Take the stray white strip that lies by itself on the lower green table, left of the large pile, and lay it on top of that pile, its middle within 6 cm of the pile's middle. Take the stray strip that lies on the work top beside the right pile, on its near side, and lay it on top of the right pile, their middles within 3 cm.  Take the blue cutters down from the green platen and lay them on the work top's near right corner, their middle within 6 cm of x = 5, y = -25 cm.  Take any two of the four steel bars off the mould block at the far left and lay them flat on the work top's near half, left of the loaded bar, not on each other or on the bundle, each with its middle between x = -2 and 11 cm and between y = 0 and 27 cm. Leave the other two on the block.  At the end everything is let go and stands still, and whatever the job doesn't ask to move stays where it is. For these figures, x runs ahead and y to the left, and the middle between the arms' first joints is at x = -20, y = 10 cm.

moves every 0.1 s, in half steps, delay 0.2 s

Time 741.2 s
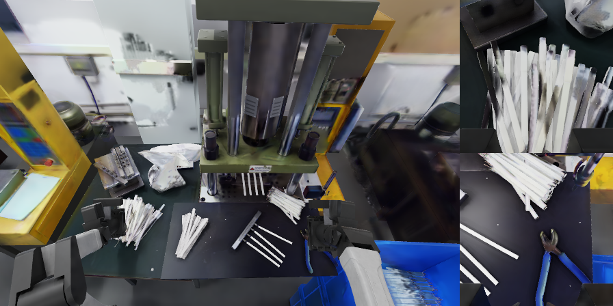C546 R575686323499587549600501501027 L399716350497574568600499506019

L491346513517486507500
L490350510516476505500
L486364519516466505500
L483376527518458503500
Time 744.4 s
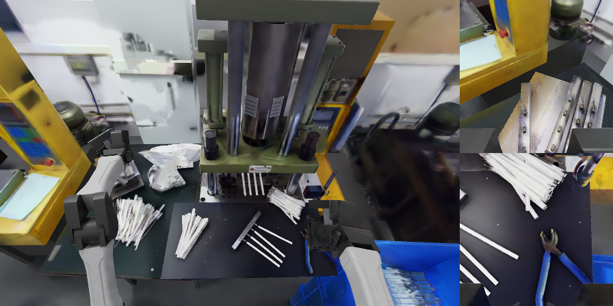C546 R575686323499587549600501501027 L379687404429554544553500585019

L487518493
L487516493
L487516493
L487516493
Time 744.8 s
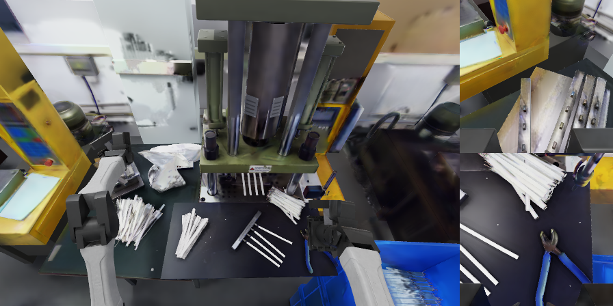C546 R575686323499587549600501501027 L378689404429555544553501585019

L487516493
L490516493
L495514494
L499512494
L501510496
L501510496
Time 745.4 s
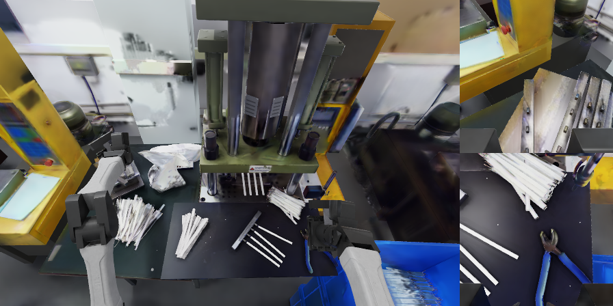C546 R575686323499587549600501501027 L377689404428555543552502585019

L501510496
L502506497
hold
hold
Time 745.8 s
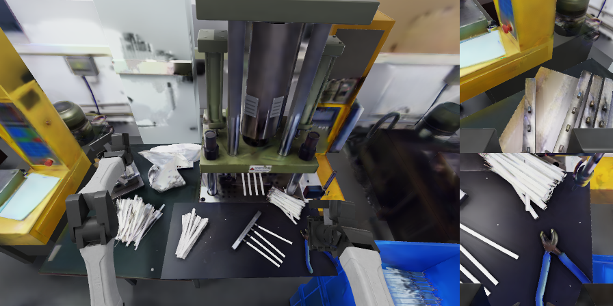C546 R575686323499587549600501501027 L377690403428555542552503586019

hold
L487490511504500498523
L475480521508498496523
L460496525509498494510
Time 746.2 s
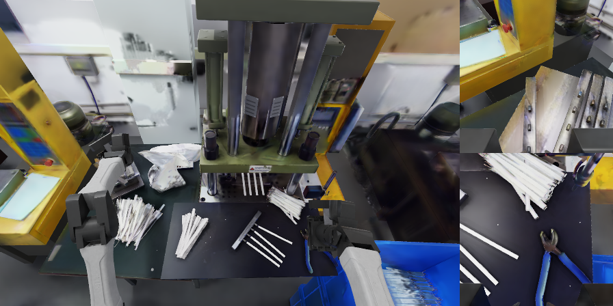C546 R575686323499587549600501501027 L377691403428555542552503586032

L456506527507500493500
L468506524507502493500
L483508520504504495500
L496506519504504495500
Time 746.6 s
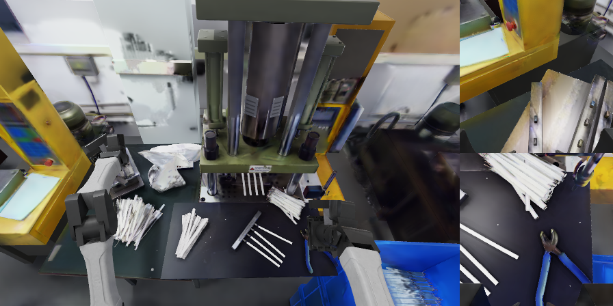C546 R575686323499587549600501501027 L369696404428557539549502587042

L499502519505506496500
L497498518504504498500
L495496514504504498500
L495500511
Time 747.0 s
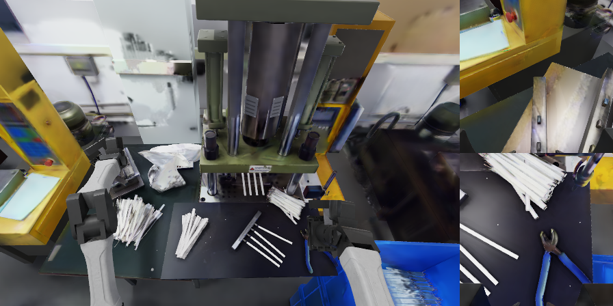C546 R575686323499587549600501501027 L369700404429559538549503587042

L495500511
L496504509501504498500
L498514503497504498500
L500514503495504496500
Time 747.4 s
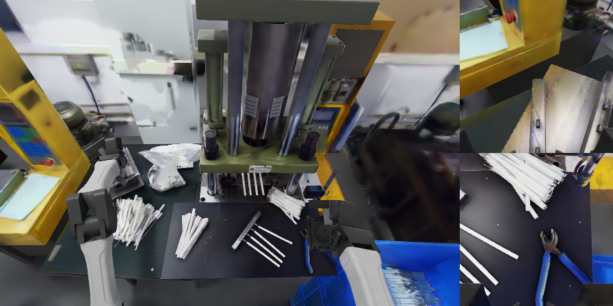C546 R575686323499587549600501501027 L368700405428558539549502587042

L499506504497506498500
L499506504498506496500
L499506504497506498500
L501506506497504498500
L502506504
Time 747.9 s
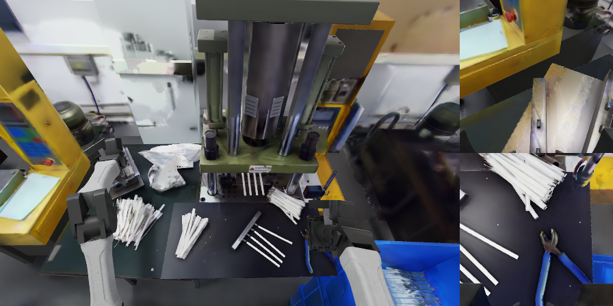C546 R575686323499587549600501501027 L367701405429559538549502587042

L504504505
L502504504
L502504504
L503504502
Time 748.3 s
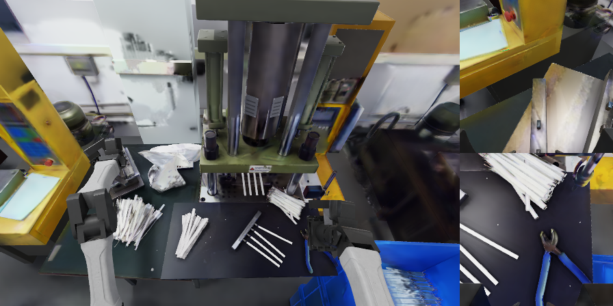C546 R575686323499587549600501501027 L367701405429559538549503587042

L502504501
L503504500501502498460
L503504500501502498460
L499502494499498502474
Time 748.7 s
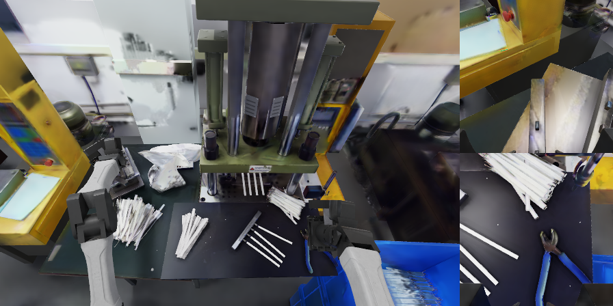C546 R575686323499587549600501501027 L368702406431560540551501586026

L499502494499498502487
L499502494499498502487
L499502494499498502487
L499502494
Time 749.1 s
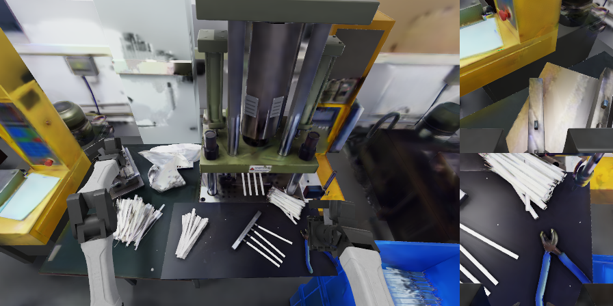C546 R575686323499587549600501501027 L368702406431560540551502586013

L499502494
L499502494
L499502494
L499502494
L499502494
L499502494
L499502494
L496454505506498502490
L495406514512500504490
L501376513515502503490
L502348514521504505490
L497356518526500509490
L511364495527504510490
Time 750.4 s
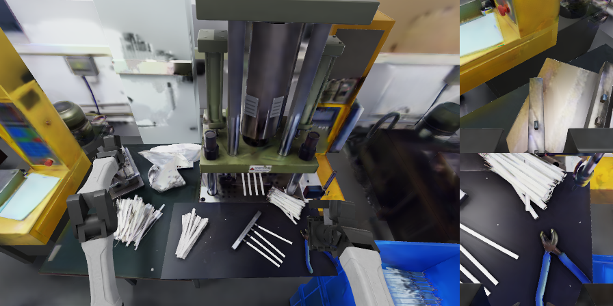C546 R575686323499587549600501501027 L369699405434565538553505584013

L528370468525508510490
L536370454520510510490
L520358472523506512490
L510354500529502511490
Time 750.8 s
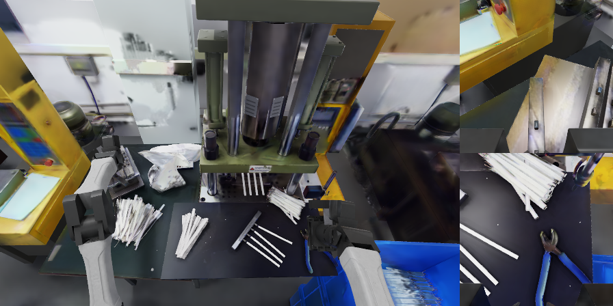C546 R575686323499587549600501501027 L372699400436566540557505582013

L527370487529506511490
L544386463525512510490
L561394443520518510490
L551390460522516511490
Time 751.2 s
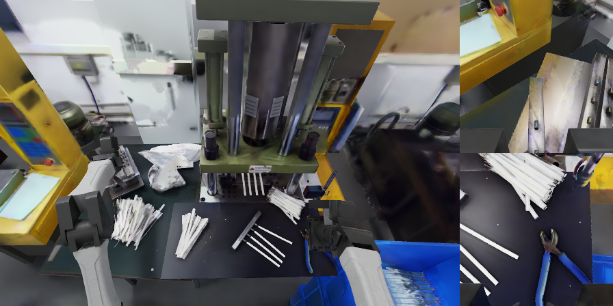C546 R575686323499587549600501501027 L375696396438565544560503580013

L551388463525516510490
L553392457526516509490
L561398443521520508490
L547400462523514509490
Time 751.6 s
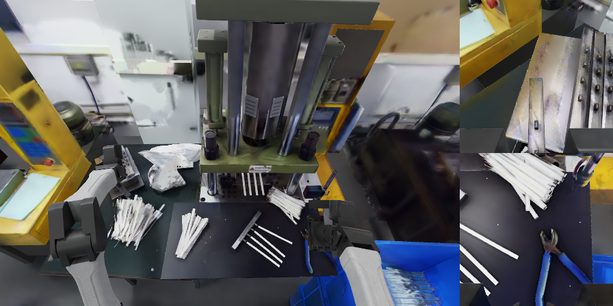C546 R575686323499587549600501501027 L384695387443566549568504574013

L549402469526516509490
L556408467526518509490
L567414452523522506490
L551414468523518506490
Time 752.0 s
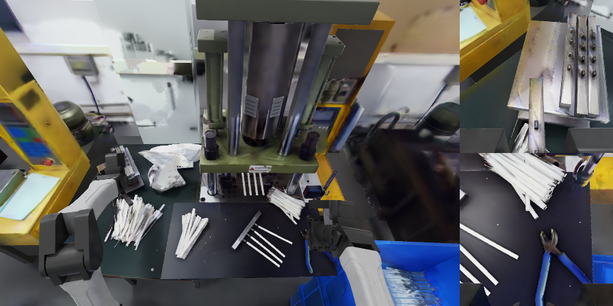C546 R575686323499587549600501501027 L392694379448565555575503567013

L553416471525518506490
L558420471525520506490
L572426458523524506490
L556426474524518505490
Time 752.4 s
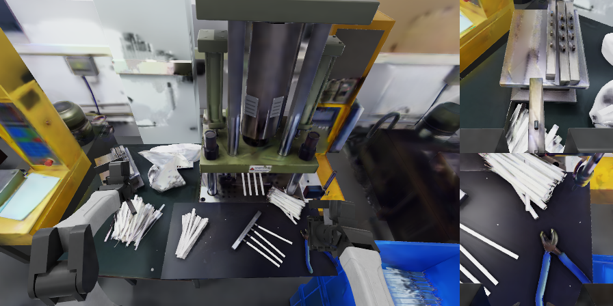C546 R575686323499587549600501501027 L401693371455566561582503558013

L555426478524518505490
L559428476525520503490
L573434467525524503490
L558434478525518503490
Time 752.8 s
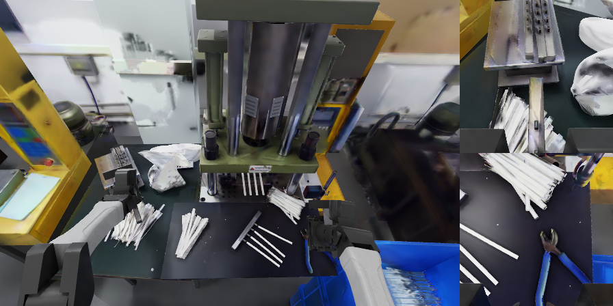C546 R575686323499587549600501501027 L411693365463566566588503547013

L557436479523518502490
L561438477523520502490
L575442471523524502490
L557440482524520500490
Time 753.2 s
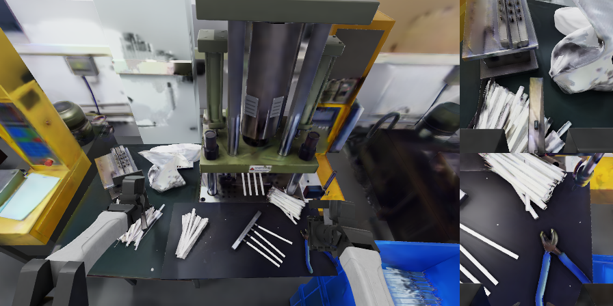C546 R575686323499587549600501501027 L422692360472566570593502536013

L557442482523518499490
L561444480523520499490
L576446473523524499490
L557448482524518498490
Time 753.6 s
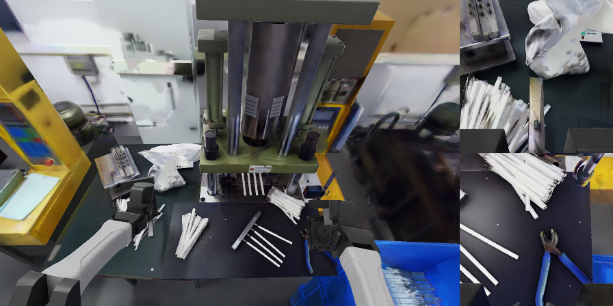C546 R575686323499587549600501501027 L433693356482565574597502522013

L556448481522518496490
L561448477522518496490
L577450472522524496490
L556448481522516496490
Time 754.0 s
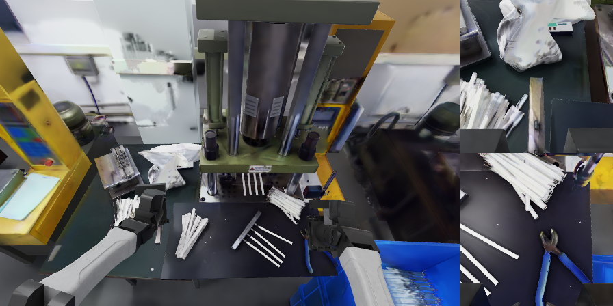C546 R575686323499587549600501501027 L443693351492565575600501509013

L553452481521516495490
L558450481522518494490
L576452473522522494490
L555450483522516494490
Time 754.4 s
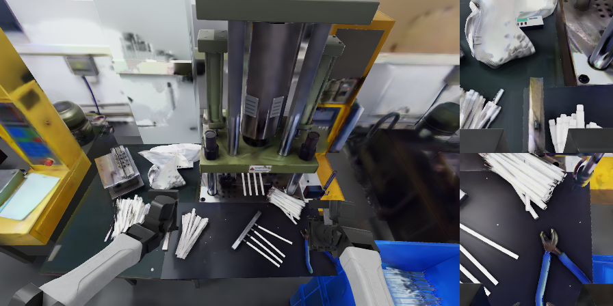C546 R575686323499587549600501501027 L454694346502565576600502496013

L555456483520514492490
L558462481517516493490
L573468474516520495490
L556468484515514493490
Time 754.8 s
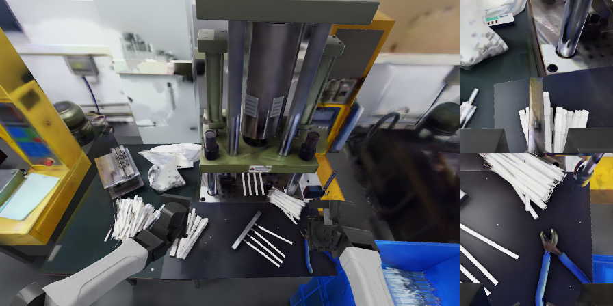C546 R575686323499587549600501501027 L465695341513565575598502482013

L557466487515514493490
L565464488516516492490
L583456484517520490490
L569450493518516488490
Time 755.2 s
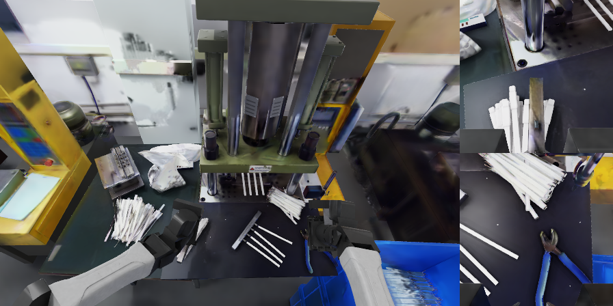C546 R575686323499587549600501501027 L475696336522566572595502470013

L573446498519514487490
L585438502522516484490
L598436497521520481490
L575432505521514481490
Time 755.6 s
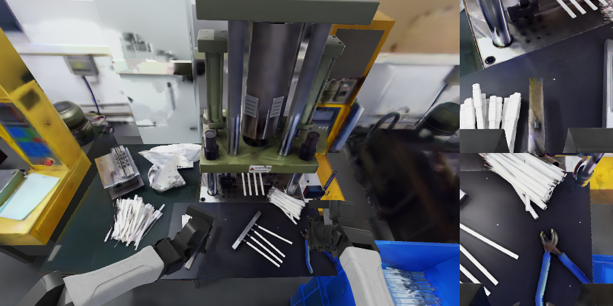C546 R575686323499587549600501501027 L485699332530566568591502458013

L554458507519510484490
L541486505517506487490
L535512496513506489490
L521520488509506494490
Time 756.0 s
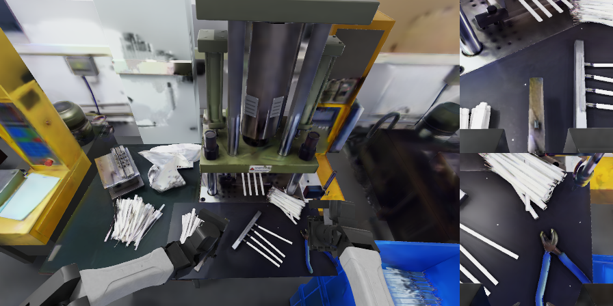C546 R575686323499587549600501501027 L495699331538563568587500451013

L505524489507502497490
L502512497508500496490
L504502501509498491490
L504496501509498491490
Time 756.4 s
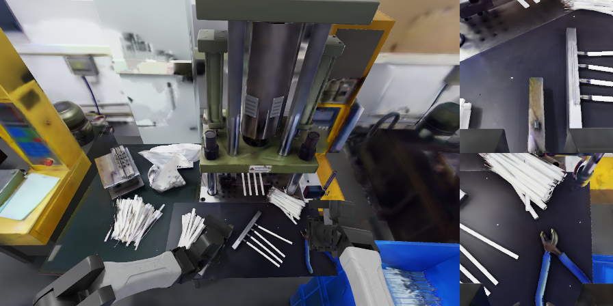C546 R575686323499587549600501501027 L496709329539565566585502448013

L504492501509498491490
L506488502510498490490
L503492500507498493490
L500496497506498495490
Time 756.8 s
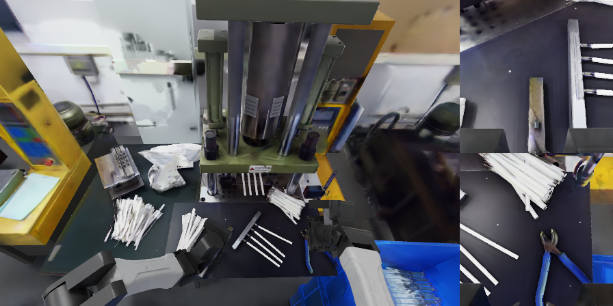C546 R575686323499587549600501501027 L496712329540563566585501448013

L498500496505498496490
L496504495505498496490
L495500494
L493502493
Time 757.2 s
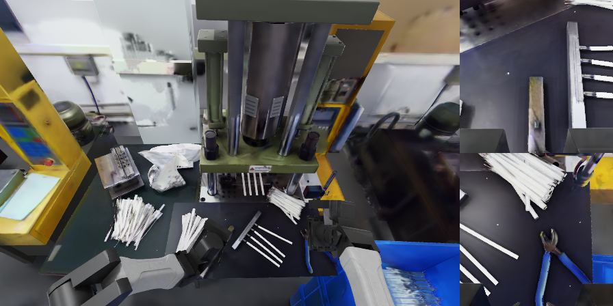C546 R575686323499587549600501501027 L497713329541562567585500448013

L491500491
L491500491
L491500491
L491500491
L491500491
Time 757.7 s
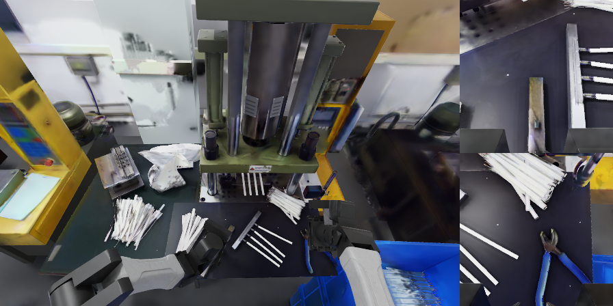C546 R575686323499587549600501501027 L497713330541561568585500448013

L491500491
L491500491502498501521
L491500491502498501521
L491500491502498501519
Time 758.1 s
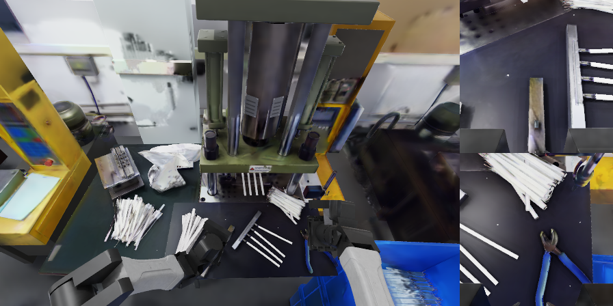C546 R575686323499587549600501501027 L497713330541560568585500448014

L502500487
L505502486497504498500
L505502486497504498500
L504500488497504498500
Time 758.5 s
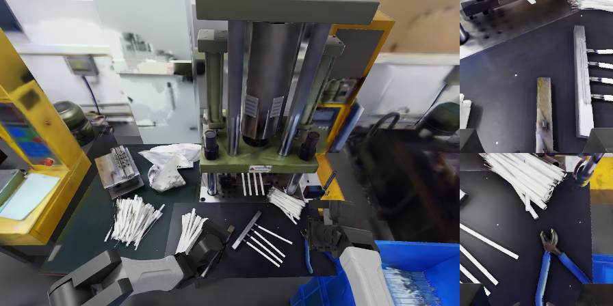C546 R575686323499587549600501501027 L495713331538559571587503451033

L504500488
L504500491
L503500492
L503500492
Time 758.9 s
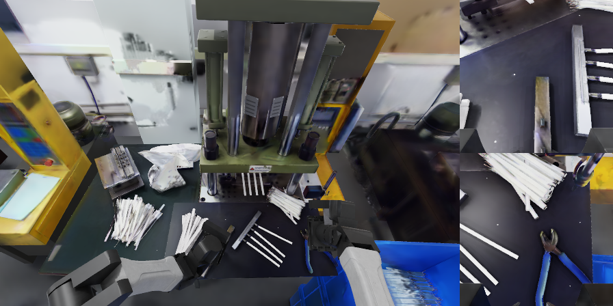C546 R575686323499587549600501501027 L496713330539559570587502450033

L502500494
L502500497
hold
hold
L517454510502502494500
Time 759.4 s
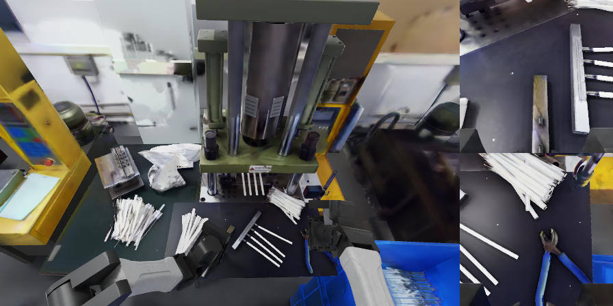C546 R575686323499587549600501501027 L496713329540560570586502450033

L532408521507502487500
L528372533511500485500
L522338551518494481500
L521356557522490479500
L489386563522484484500
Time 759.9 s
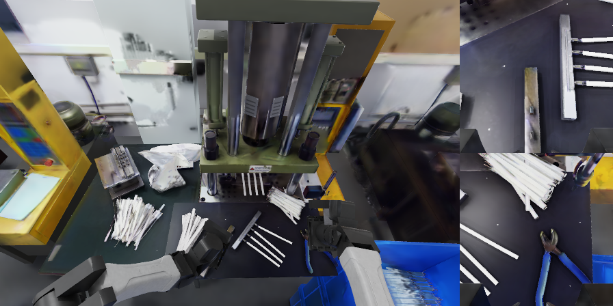C546 R575686323499587549600501501027 L496706325542566563583499445033

L448422566515478493500
L425432569511474498500
L423428573516474495500
L423428573521476495500
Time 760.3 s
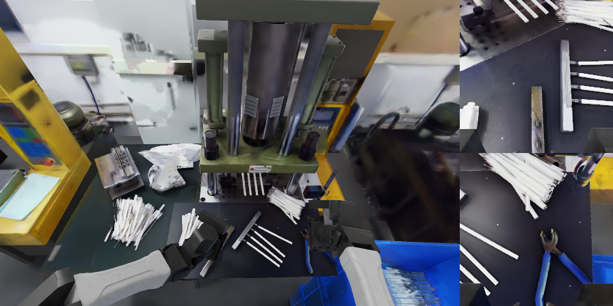C546 R575686323499587549600501501027 L491697329540564565586497450033

L417434571521476495500
L429450557518480498500
L424462554516478502500
L417468553515478503500
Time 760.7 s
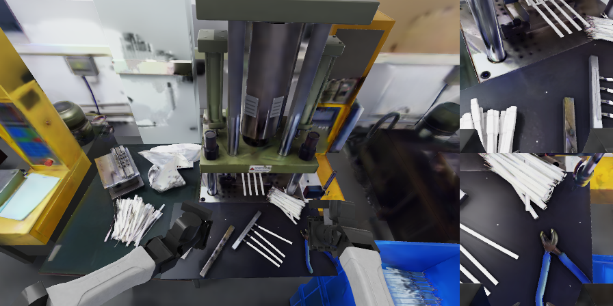C546 R575686323499587549600501501027 L481691336536560571591495458033

L402466560515474503500
L421464551515478503500
L426464555514480505500
L423462563514480505500
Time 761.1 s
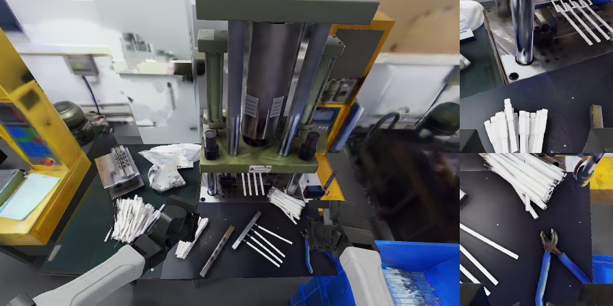C546 R575686323499587549600501501027 L470690341530560574594495466033

L410458573515476506500
L426456568515480506500
L428452569518480506500
L421448576518478506500
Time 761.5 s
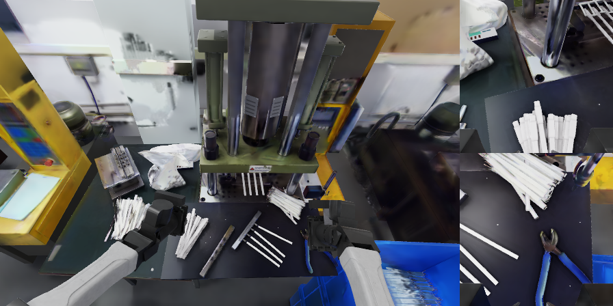C546 R575686323499587549600501501027 L460690345524561576596495474033

L406442582518474506500
L423440575520478507500
L421442571520480507500
L414448571517478507500
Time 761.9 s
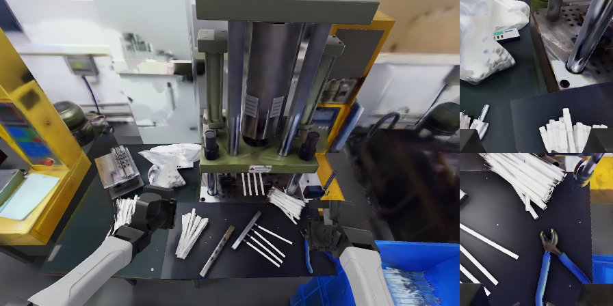C546 R575686323499587549600501501027 L450689351517560578598495482033

L397448578519474508500
L415448569519478508500
L414446568519480508500
L407446571517478510500
